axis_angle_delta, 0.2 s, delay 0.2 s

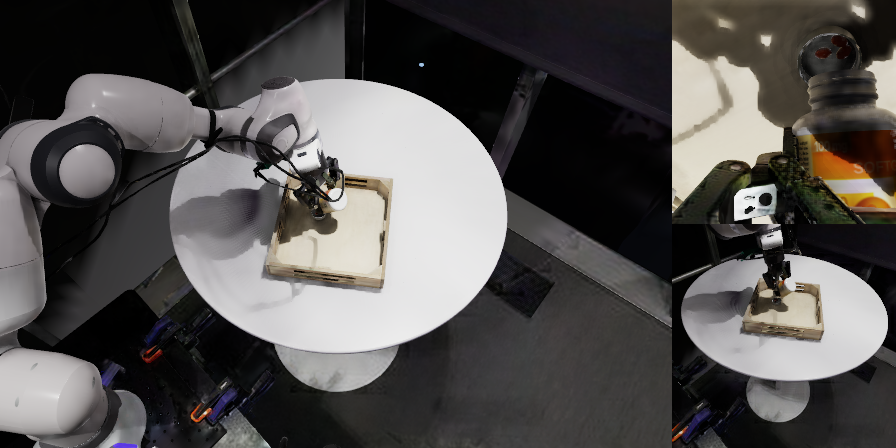R 678 39 68, 6 -32 -95, 99 10 2, 55. Camera 198 -454 1017, 40 38 -84, 69 -72 0

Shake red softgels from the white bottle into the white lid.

position: -0.8 -1.5 0.5; rotation: 0.89 0.06 -0.46 20.1; gripper: 1.5
